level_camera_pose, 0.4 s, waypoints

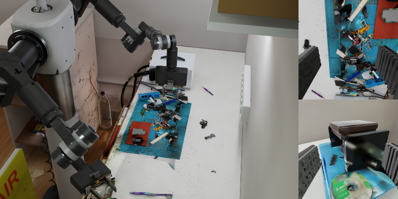R -161 1185 1007, 66 6 -75, -75 -1 -66, 62. L 101 1101 1536, 0 100 0, -99 0 16, 58. Camera 1327, 0 59 80, 100 0 0
R460796502566506425425499434062 L525775634500600500401500516058

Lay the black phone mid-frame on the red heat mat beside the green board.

R459794502566506425425499434061 L525776634500600499401500516057
